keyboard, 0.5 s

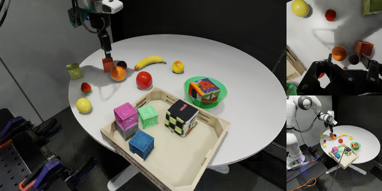R -166 315 636, -1 100 4, -37 -4 93, 79. Camera 461, -2 66 75, 100 2 0

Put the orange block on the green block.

> a16 f16 w49 e2
